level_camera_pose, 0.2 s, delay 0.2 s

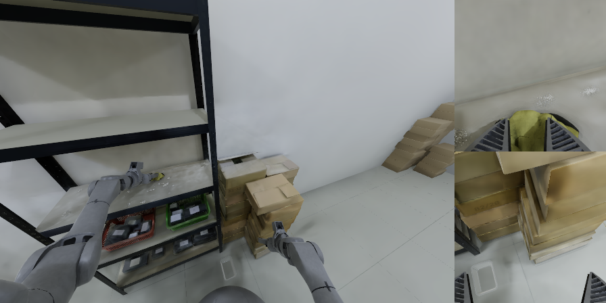R 249 854 378, 0 88 48, 100 0 -1, 119. L -502 607 674, -1 57 82, 100 0 1, 36. Base. Camera 636, 0 53 85, 100 0 0
R562714344500588548600500499119 L375652418499557582600500501036 B500500500

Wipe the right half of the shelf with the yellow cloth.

L369652417499557582600500501036
